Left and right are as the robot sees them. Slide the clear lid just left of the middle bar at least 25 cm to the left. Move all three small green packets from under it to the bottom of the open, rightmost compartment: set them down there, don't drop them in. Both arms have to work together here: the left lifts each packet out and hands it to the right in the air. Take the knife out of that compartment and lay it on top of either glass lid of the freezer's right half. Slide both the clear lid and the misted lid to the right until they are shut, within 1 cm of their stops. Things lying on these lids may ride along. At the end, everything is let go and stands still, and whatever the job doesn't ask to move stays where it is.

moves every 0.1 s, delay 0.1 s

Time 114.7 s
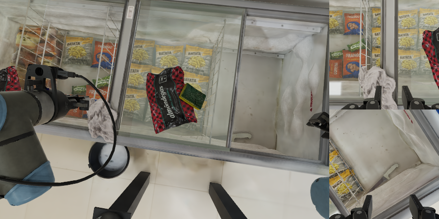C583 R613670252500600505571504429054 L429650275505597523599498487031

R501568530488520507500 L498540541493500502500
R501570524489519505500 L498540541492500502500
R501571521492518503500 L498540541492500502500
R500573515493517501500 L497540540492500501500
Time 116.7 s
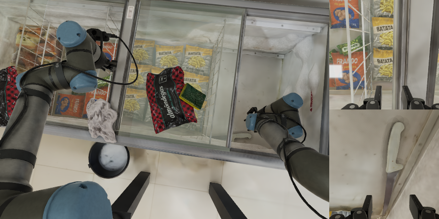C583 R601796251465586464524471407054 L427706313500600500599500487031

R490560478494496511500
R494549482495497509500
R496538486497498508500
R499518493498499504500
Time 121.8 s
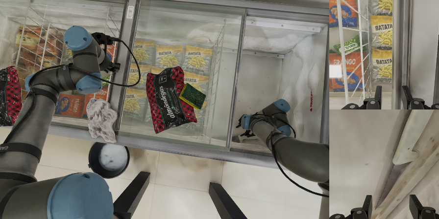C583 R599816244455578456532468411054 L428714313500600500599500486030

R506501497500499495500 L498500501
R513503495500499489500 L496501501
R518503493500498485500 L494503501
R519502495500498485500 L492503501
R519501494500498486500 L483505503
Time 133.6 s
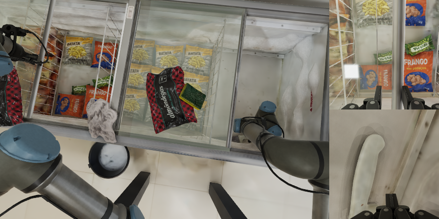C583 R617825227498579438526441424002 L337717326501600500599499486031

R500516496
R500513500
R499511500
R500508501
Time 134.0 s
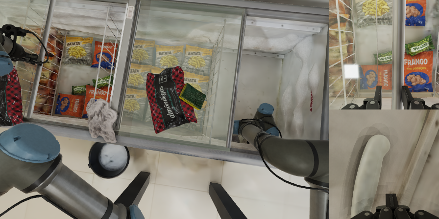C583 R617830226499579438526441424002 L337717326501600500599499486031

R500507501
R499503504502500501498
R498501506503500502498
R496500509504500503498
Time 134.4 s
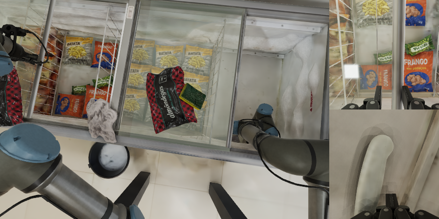C583 R617832226498580439526442423002 L337717326501600500599499486031

R496499513505500503498
R495499516507500503498
R494498518508501504498
R493499521509501505498
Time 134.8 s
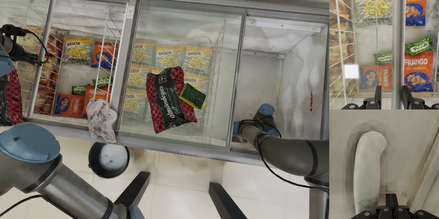C583 R615832231494584446528449419002 L337717326500600500599499486031

R493499522510501506498
R492499524511500506498
R492498524511501506498
R491498524511501506498
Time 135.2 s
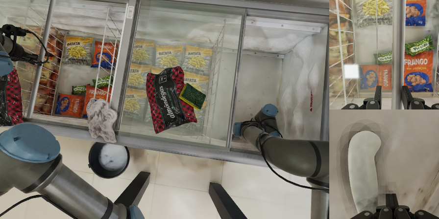C583 R612833238487589457530462413002 L337717326500600500599499486031

R492499523511501505498
R492499522510500505498
R493499521509500505498
R495499516507500504498
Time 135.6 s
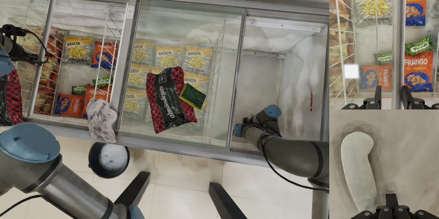C583 R610832246481593468531475408002 L337717326500600500599499486031

R496500514506501503498
R497500509504501502498
R498500506503500502498
R499496503
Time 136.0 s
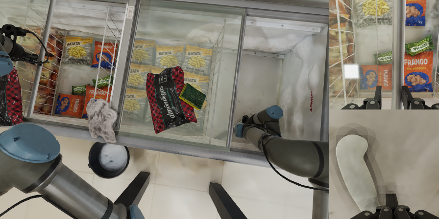C583 R608832250478594474531482407002 L337717326500600500599499486031

R500492500
R500484500
R500479504
R497478511506500502498
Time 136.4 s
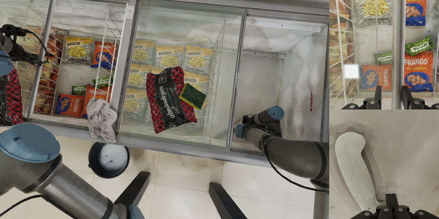C583 R608828249477594474532482407002 L337717326500600500599499486031

R494480517511500504498
R493486519510500503498
R495491518504500501498
R497496511
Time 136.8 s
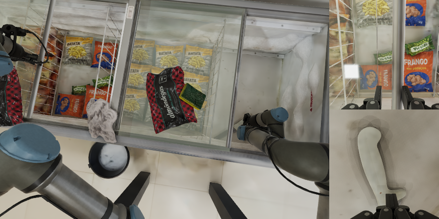C583 R606824254474595483532492405002 L337717326500600500599499486031

R498497508
R499498503
R500498503
R500498503
R500498503
R500498502
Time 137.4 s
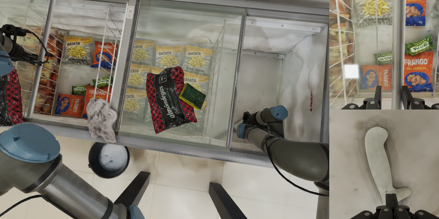C583 R606823256474595483532492405002 L337717326500600500599499486031

hold
hold
hold
hold
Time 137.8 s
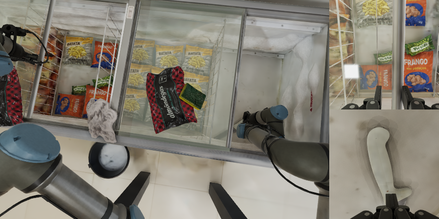C583 R606823256475595484532492406002 L337717326500600500599499486031

R501503501501495501540
R502505502502490503540
R504507503503486504540
R504508501503486504539
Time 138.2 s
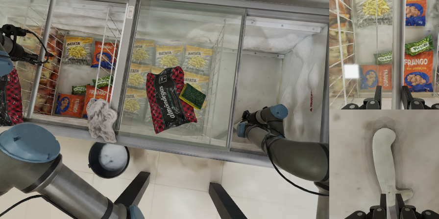C583 R606823257474595483540495408022 L337717326500600500599499486031

R504508502503487503526
R504508502503487503514
R503510501501492502500
R502513499500496501500
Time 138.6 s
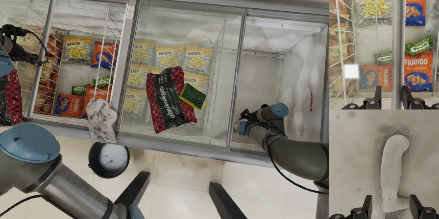C583 R608826258473595482556500417054 L337717326500600500599499486031

R500514498
R500513498
R500511499
R501510500
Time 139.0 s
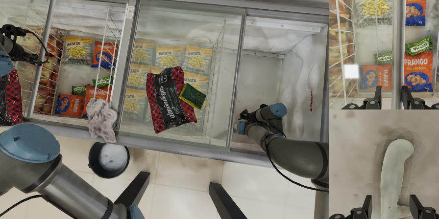C583 R608830258473595482556500417054 L337717326500600500599499486031

R501509499
R500508499
R500507498
R500505499
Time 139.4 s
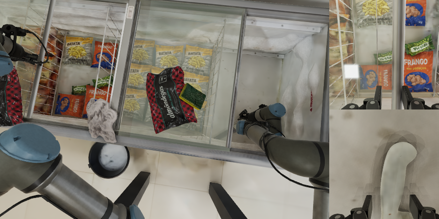C583 R608833258473595482556500417054 L337717326501600500599499486031

R500504499
R501503499
R501503499
R500502499
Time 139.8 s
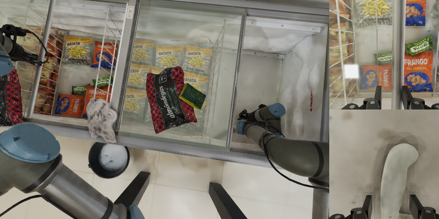C583 R608833258473595482556500417054 L337717326501600500599499486031

R500502499
R500502499
hold
hold
hold
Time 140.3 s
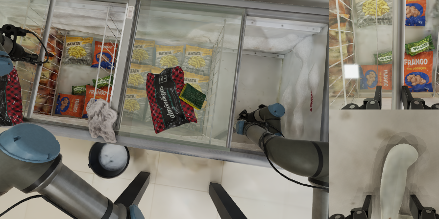C583 R608834258473595482556500417054 L337717326501600500599499486031

hold
R500500500500500500460 L501490500500500500540
R500500500500501500460 L502480500500500500540
R500500500500501500460 L504472500500499500540
R500500500500500500463 L506472500501498500533
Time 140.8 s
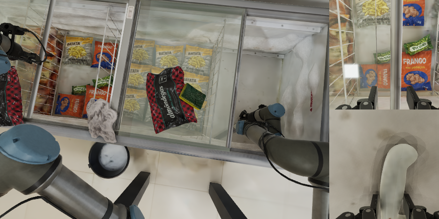C583 R608834258473595482555500417032 L338711326501600499599499486055

R500500499500500500468 L509476500500492500521
R500500499500500500468 L512480500500487501509
R500500499500500500468 L515486501499479501500
L516487501499475502500
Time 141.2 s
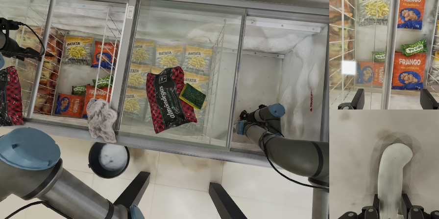C583 R608834258473595482555500417032 L342703326500600499600500501077

R499484514 L519491500499472502500
R498467529500501500490 L520491500499472502500
R498461537 L521492500499472502500
R498467533502500499490 L521492501499472502500
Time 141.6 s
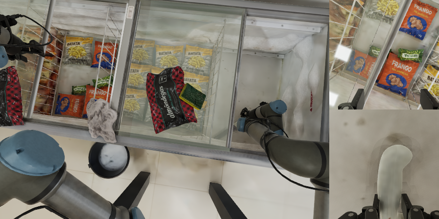C583 R608826265473595482555500416032 L349700326498600498593502536077

R500471523502508496490 L521492500499472502500
R502469520502517493490 L521493500499472502500
R505467513502527491490 L521493500499473501500
R507467510503528490490 L521493500499473502500
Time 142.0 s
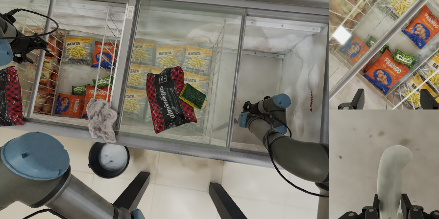C583 R609816272477597488539498408031 L357698326497600495575505566077

R510466506503530491490 L521493500499472501500
R511466506503530491490 L521494500499472502500
R510465506503533494490 L520494500499472502500
R507464506503533495490 L520494501499472502500
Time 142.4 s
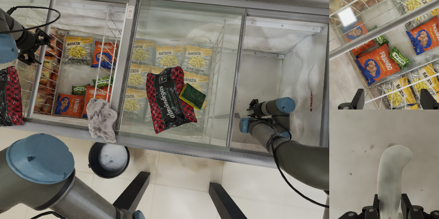C583 R613804273486599498501499400031 L364695326497600493547507588077

R501461506503534497490 L518497500499472502500
R498459506503534498490 L517498501499472502500
R495450509503531500490 L516499501499472502500
R496443510503527502490 L515501500499472501500
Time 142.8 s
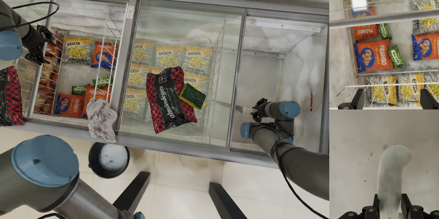C583 R613790275489599507459502409031 L371694326497600490513510599077

R498431512502522504490 L515505501500474501500
R500426511502519505490 L515509501500475501500
R503421512502518505490 L516521502499482501500
R505421511502518505490 L515532502499488501500
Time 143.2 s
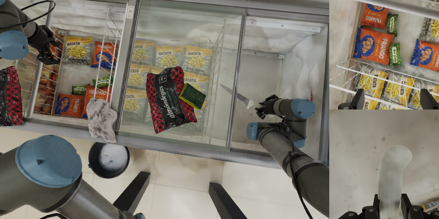C583 R612764279487598512437501422031 L376697327499599490482510598077

R507422511501518504490 L512548502499495500500
R508422511501517503490 L509556501
R508423511501517502490 L504560501
R508422512502518501490 L502561501
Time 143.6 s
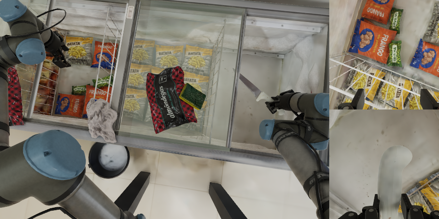C583 R615736282486598516421499438031 L380715328499599489478510597077

R503423516502518501490 L500560501
R498423519501517500490 L500561501
R485427525502506501490 L501561501
R477430529504496501490 L501561501
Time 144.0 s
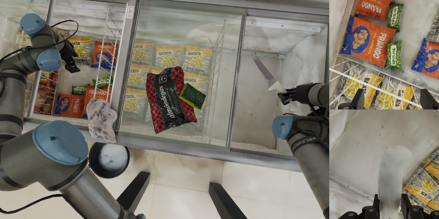C583 R615713287488597520411499454031 L380733329499599489478510597077

R465439534505489502490 L501560500
R458444536505488502490 L500560500
R448460538503489502490 L500559501500501501500
R442471540503490501490 L500560502
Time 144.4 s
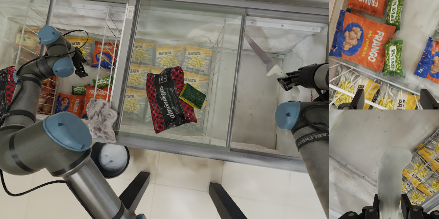C583 R601690301483596523418500442031 L380757329499599489478510597077

R436489540502492501490 L499560501
R434500539501492501490 L499560501
R433507538501492501490 L498557501
R433508539501492501490 L498555501
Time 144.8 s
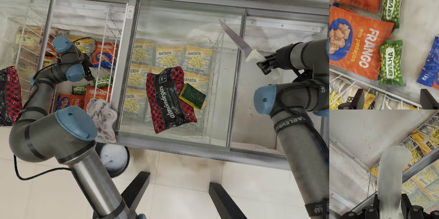C583 R577688316480595523425500434031 L380778330498599489479510597077

R433508538501493501490 L497545500
R432508538501493501490 L497537499500499499500
R432508537501493501490 L497521499
R432509537501493501490 L499510499
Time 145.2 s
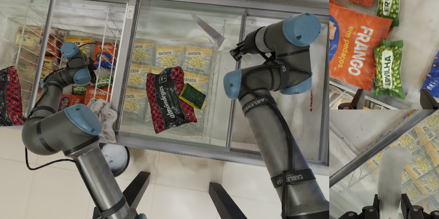C583 R553691330477595522431500428031 L379791330499599489478510597077

R446520530500494500490 L499502499
R460531522500496500490 L499502499
R481537510 L499502499
R491533505 L499502499
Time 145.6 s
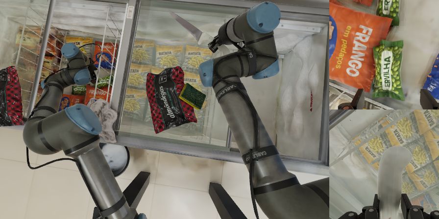C583 R538701339475595520435500424031 L379792330499599489478510597077

R498519501
R499509500
hold
hold
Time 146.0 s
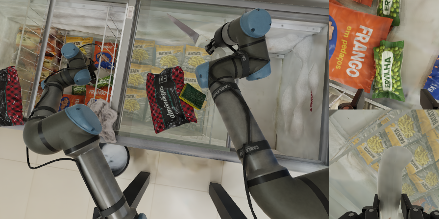C583 R537706339475595521435500424031 L378792330499599489478510597077

hold
R499505500 L497513496502500498500
R498510500501499500490 L494526492505500496500
R498513500 L493537488507500494500
R498512500 L494537488507500494500
R500512500 L498534493504500496500
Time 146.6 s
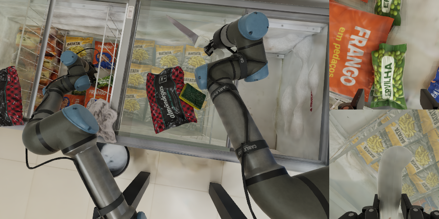C583 R537710339475594521436500423031 L376803327505600497478504597077

R500512500 L501531496
R500510500 L504526500500501501500
R500509500 L507523500
R500508499 L505519500
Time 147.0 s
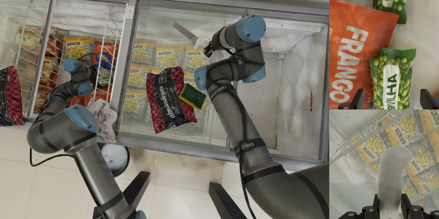C583 R537713339475594521436500423031 L377813326506600498479503598077

R500508499 L503517500
R500506500 L501513500
R500506500 L501510500
R500504500 L501506500
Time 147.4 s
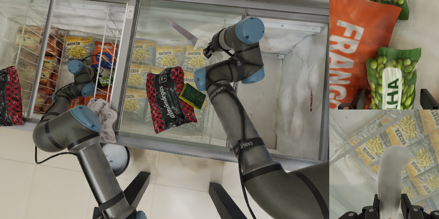C583 R537716339475595521436500423031 L377818326506600498479503598077

R500503500 L500504500
R500502500 L501502500
R500502500
hold
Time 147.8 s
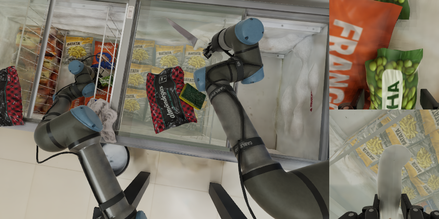C583 R537716339475594521436501423031 L377819326506600498479503598077

hold
hold
hold
R500500500500500500523 L500500500500500501460
R500500500500500500523 L500500500500500501460
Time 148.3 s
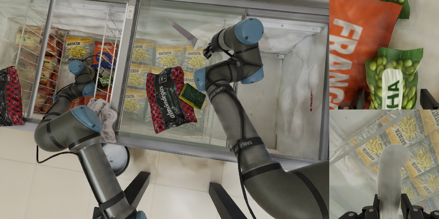C583 R537716339475595521436500423031 L377819326505600498479503598076

R500500500500500500523 L500500500500500500460
R500500500500500500515 L500500500500500500460
L500500499499500500460
L500500499500500500460
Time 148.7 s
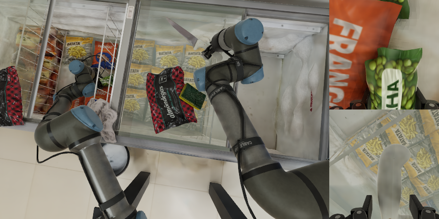C583 R537717339475595521436500423054 L378819326505600498479503598057

L500500499500500500460
hold
hold
hold
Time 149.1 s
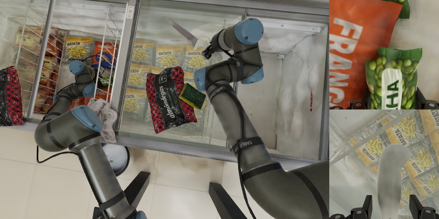C583 R537716339475595521436500423054 L378819326505600498479503598057

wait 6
R501493500500500500534 L496487504499504498490
R501486499500500500534 L493474509499509497490
R501480499500500500533 L495463512499513497490
R501479500500500501520 L498458513501514499490
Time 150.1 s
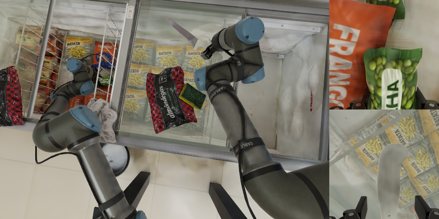C583 R537713338475595521436500423080 L377813328508600496488505599057

R502480500500500500508 L508444509501511502490
R502479499 L516430505501508505490
R502479499 L516422504501504505490
R501479499 L511424504501504503490
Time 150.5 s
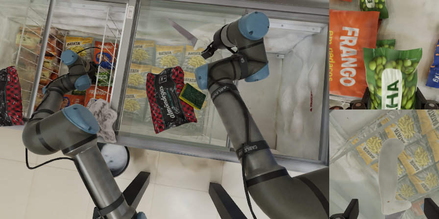C583 R537706338475595521436500423088 L381791329504600496499504600057

R500480499 L505429504501503501490
R499479498 L502431504501504501490
R498480497 L499432503
R498480496 L498432502501503500490
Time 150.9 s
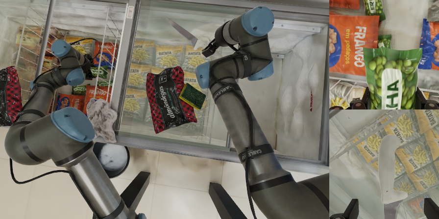C583 R537700337475595521436500423088 L382767330503600497503503600057

R493479491500497501500 L498432501500503499490
R488477486500495501500 L497432500500503499490
R483476482500493501500 L496431499
R483476483500494500500 L496429500501502500490
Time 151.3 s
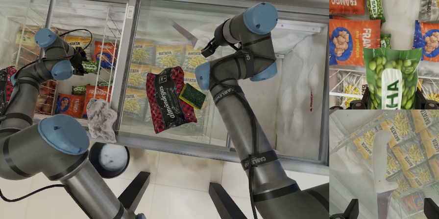C583 R534693334474594520439500421088 L382746330504600496506504600057

R481479481500493500500 L498429499501503500490
R479480479500493500500 L498428499500503500490
R478481477500492500500 L498425500500502500490
R478481478500492500500 L498424500500502500490
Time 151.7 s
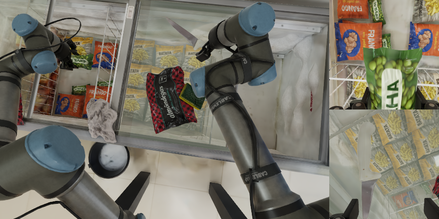C583 R526685327472594518447500415088 L382718329505600496509504600057

R478482478500492501500 L502425499501503500490
R477482478499493501500 L505426497501503501490
R477481477499493500500 L520431492501503500490
R477481477500493500500 L534436488500503498490
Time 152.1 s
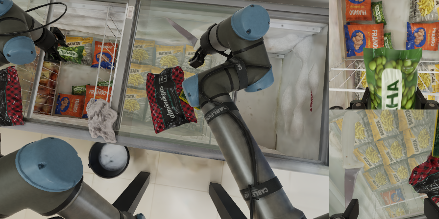C583 R518678319470594514456499410088 L384693328504600496512504599057

R478481477500492500500 L553453482500502495490
R478482478500493501500 L562467478500500493490
R478482478500493500500 L570481475500499493490
R478481478500493501500 L571488475500500494490
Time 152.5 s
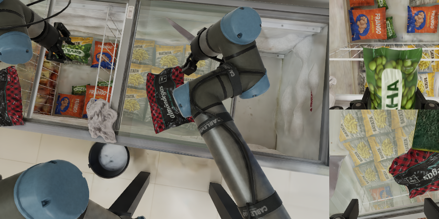C583 R509672311468594512464500407088 L405680320512599495514503599057

R478482478500492500500 L572493474500500494490
R478481478500492501500 L572493474501500494490
R478482477500492500500 L571492474501500493490
R478481477500493500500 L572493475500500494490
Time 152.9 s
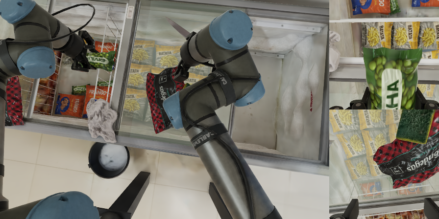C583 R501665304467594509473500404088 L431678310520598495514502599057

R478482477500493500500 L572493475500500494490
R478481478500493500500 L573493474500500494490
R478482478500492501500 L572493474501500493490
R478481478500492501500 L571493474500500493490
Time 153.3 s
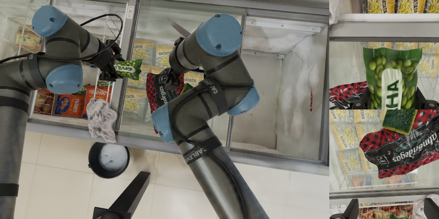C583 R493659296467594506482500402088 L458677301528596495514501599057

R478497487500495501500 L557494480500499495490
R478516495 L542495485500500496490
R478529502 L520497493
R481531502 L508497497
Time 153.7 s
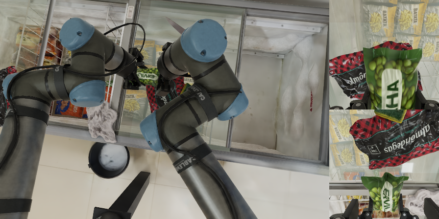C583 R485661293465594505487500401088 L475676295534594494514501599057

R487529501 L500497500
R492526501 L500497500
R497524500 L500497500
R498524500 L499498500
